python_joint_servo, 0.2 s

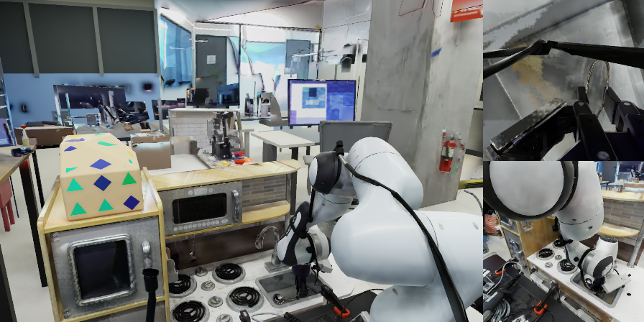R joints -25 74 7 -84 -18 157 -74, 603 -188 -52, -1 -1 -100, -93 38 1, 24. Camera -313 407 787, 90 -35 -26, -36 -93 0
arm.servo_j([-0.433, 1.290, 0.118, -1.468, -0.316, 2.736, -1.294])
arm.gripper.move(0.024)

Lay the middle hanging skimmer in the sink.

arm.servo_j([-0.433, 1.291, 0.118, -1.467, -0.316, 2.736, -1.296])
arm.gripper.move(0.046)
